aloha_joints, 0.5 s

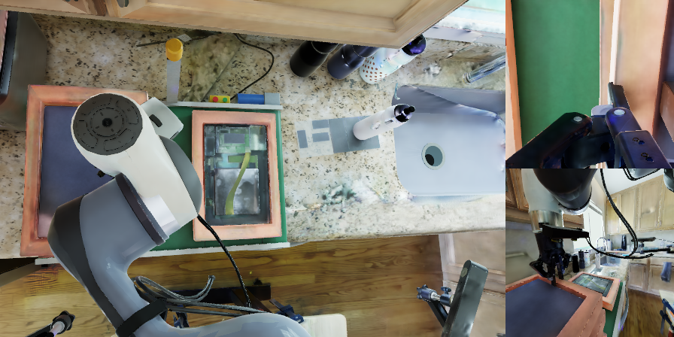R joints -15 12 43 -106 -10 116 31, 549 254 229, -1 -2 -100, 1 100 -2, 25. Camera 452 199 934, 13 -25 -96, -4 -97 24
[-0.255, 0.216, 0.743, -1.850, -0.170, 2.017, 0.547, 0.28]

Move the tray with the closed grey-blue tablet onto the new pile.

[-0.262, 0.192, 0.742, -1.841, -0.135, 2.006, 0.520, 0.00]
